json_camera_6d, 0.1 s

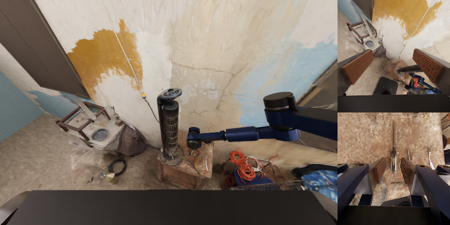R 190 278 911, 15 54 83, 81 41 -41, 29. L -488 -88 289, 7 -5 100, 83 -55 -8, 75. Base. Camera 926, 0 -71 -71
{"right": {"position": [0.190, 0.278, 0.911], "rotation": [0.563, -0.735, 0.378, 0.814, 0.411, -0.411], "gripper": 0.029}, "left": {"position": [-0.488, -0.088, 0.289], "rotation": [-0.549, -0.836, -0.005, 0.833, -0.547, -0.083], "gripper": 0.075}, "base": [0.000, 0.000, 0.000]}

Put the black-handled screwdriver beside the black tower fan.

{"right": {"position": [0.190, 0.284, 0.917], "rotation": [0.563, -0.735, 0.378, 0.813, 0.412, -0.412], "gripper": 0.031}, "left": {"position": [-0.488, -0.088, 0.289], "rotation": [-0.551, -0.835, -0.005, 0.832, -0.548, -0.084], "gripper": 0.075}, "base": [0.000, 0.000, 0.000]}
